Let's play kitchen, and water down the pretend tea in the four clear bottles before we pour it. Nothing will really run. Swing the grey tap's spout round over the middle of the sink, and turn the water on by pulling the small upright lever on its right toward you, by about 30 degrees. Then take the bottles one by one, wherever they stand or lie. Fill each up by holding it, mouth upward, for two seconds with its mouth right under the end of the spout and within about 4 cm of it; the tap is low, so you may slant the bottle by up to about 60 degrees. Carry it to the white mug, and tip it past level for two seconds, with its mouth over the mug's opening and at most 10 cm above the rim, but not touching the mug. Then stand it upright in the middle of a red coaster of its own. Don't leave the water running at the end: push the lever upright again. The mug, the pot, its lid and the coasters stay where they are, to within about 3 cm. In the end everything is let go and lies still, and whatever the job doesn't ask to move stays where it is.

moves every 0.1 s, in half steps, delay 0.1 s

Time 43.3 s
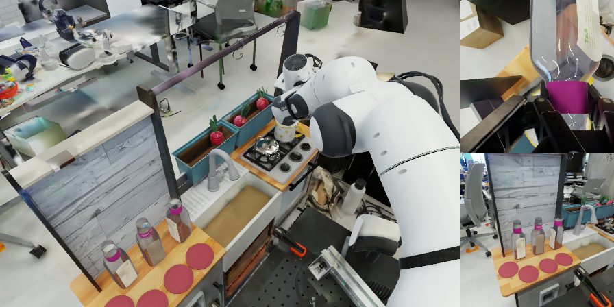C546 R572692493529586543519539410040e563593357

R475496539511472463490
R475494533508476471490
R473494532508474466490
R472492531510472461490
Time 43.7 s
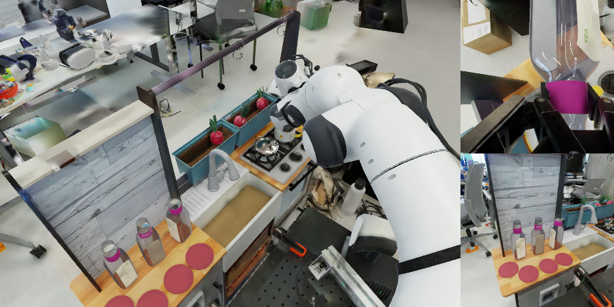C546 R572692496535581547531538413040e560596357

R474488530510468456490
R471488529509468454490
R468490525509474463490
R467490523508480471490
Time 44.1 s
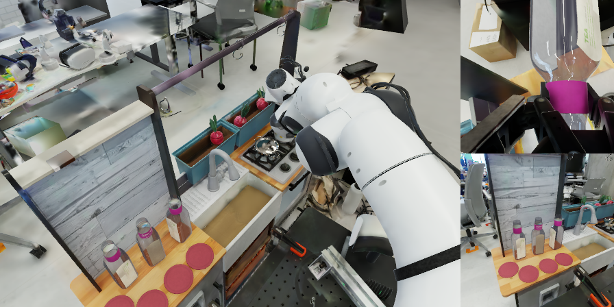C546 R572691498544572553548531418040e557599356

R467490521508486482490
R470492520507490490490
R471492518507492494490
R471492516506494496490
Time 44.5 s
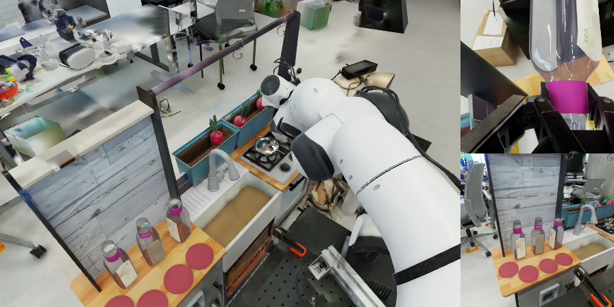C546 R572690499547568556555527421040e555601356

R472494514506494496490
R473498513505494498490
R480500507
R490502504
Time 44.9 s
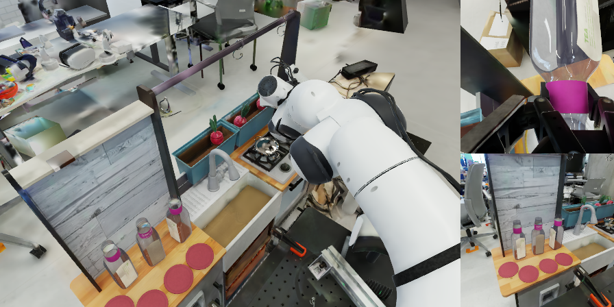C546 R568689500546566559558528423040e554603355

hold
R504498502
R506498500
R504498500
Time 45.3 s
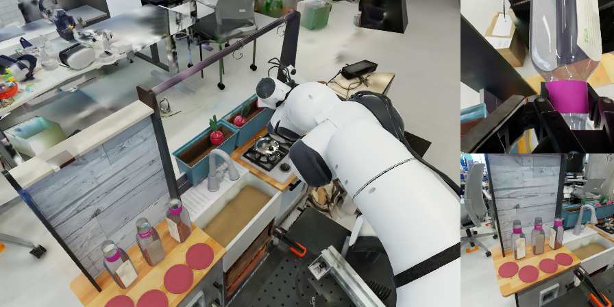C546 R568689501547565560558528424040e554604355

hold
hold
hold
hold
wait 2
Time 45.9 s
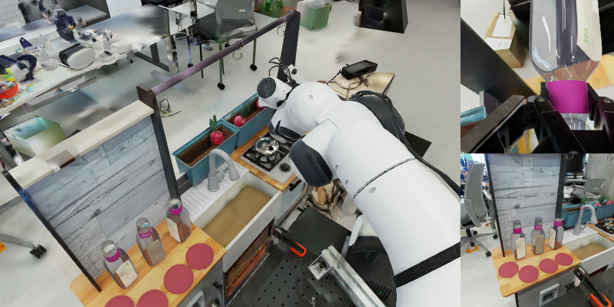C546 R568689501546565560558529424040e554604355

hold
R497500497
hold
hold
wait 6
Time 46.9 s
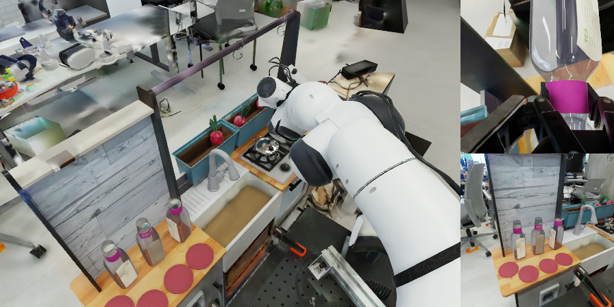C546 R568689501546565560558529424040e554604355

hold
hold
hold
hold
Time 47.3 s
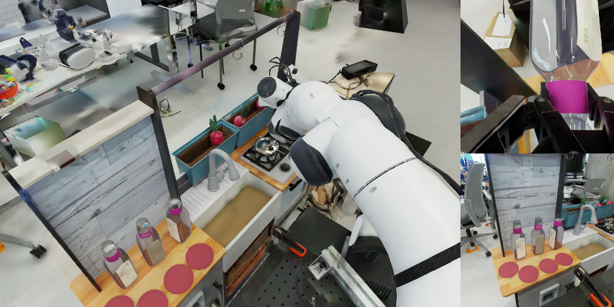C546 R568689500546566559557529423040e554603355

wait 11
R503502499500502506490
R504502495499504513490
R506506492499510528490
R508508490498514540490
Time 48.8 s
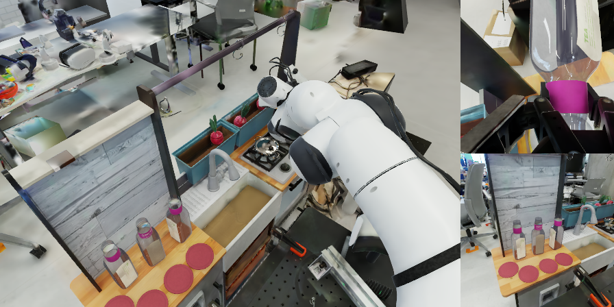C546 R568690500544568559556530423040e555601356

R509508484496518550490
R511506479495520554490
R505502463492520555490
R496496448488520554490
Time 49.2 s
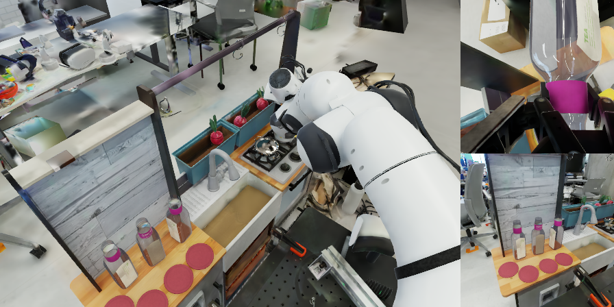C546 R568691498533577555542540419040e558597356

R485490427486516548490
R477486410482514542490
R475482400482512538490
R473482393482508533490
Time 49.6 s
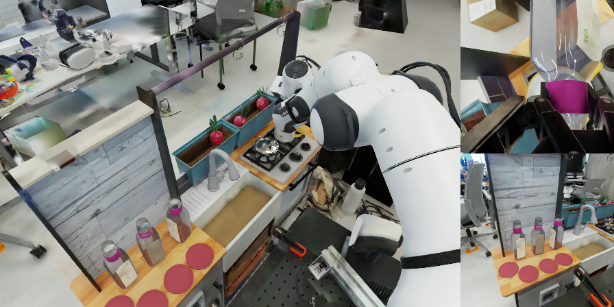C546 R565691490518586548526543414040e563585356

R474484391484506528490
R477484390483506525490
R494488417488506519490
R492490421489506517490
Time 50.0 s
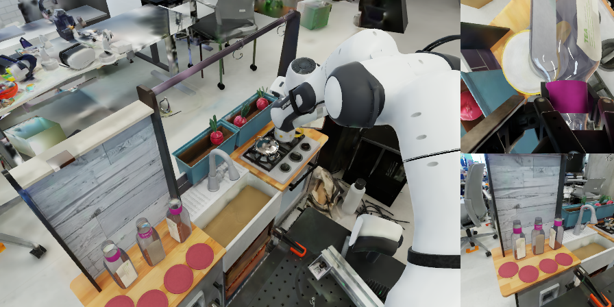C546 R556689474506592540519538410040e566570352

R491492423489506515490
R486494416489506517490
R493494434492506514490
R490492435492504514490
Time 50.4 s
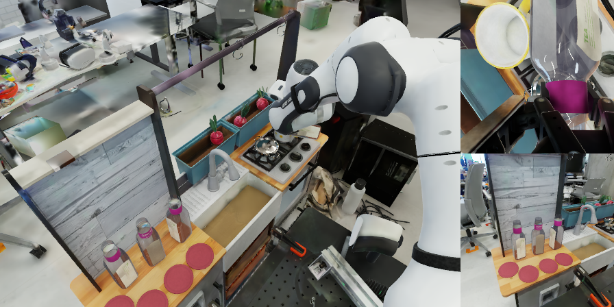C546 R551689464500594535517535408040e567563349

R489492433492504514490
R483494428491504516490
R492494442495506513490
R490494441495506513490
